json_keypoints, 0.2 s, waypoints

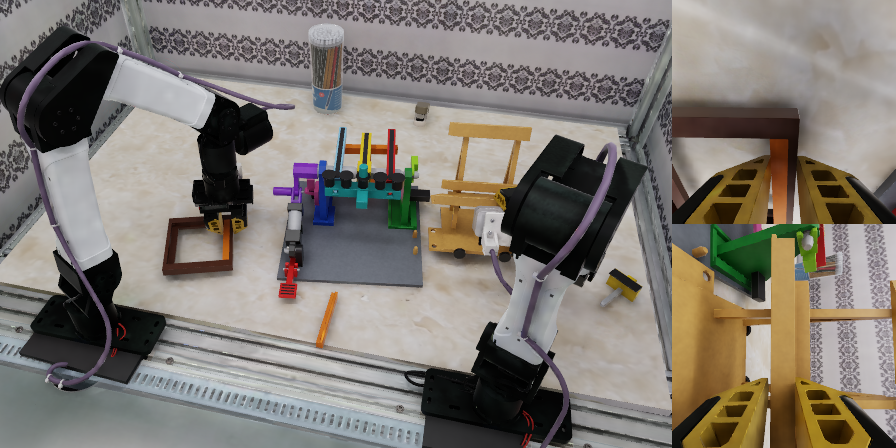R 314 -282 107, 74 61 -28, 33 3 94, 16. L 232 177 28, -4 2 -100, 34 -94 -3, 17. Camera -433 -181 755, 69 17 -70, 23 -97 -1
{"right": {"points": [224.8, -354.8, 140.1, 308.2, -282.3, 90.0, 320.0, -281.4, 123.7]}, "left": {"points": [237.4, 174.4, 147.7, 238.6, 159.5, 27.3, 226.1, 193.7, 28.4]}}

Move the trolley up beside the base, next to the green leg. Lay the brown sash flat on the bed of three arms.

{"right": {"points": [223.2, -354.0, 147.1, 309.6, -279.7, 108.3, 315.1, -278.7, 127.5]}, "left": {"points": [240.6, 166.1, 150.9, 244.1, 156.0, 31.0, 237.2, 174.7, 30.9]}}
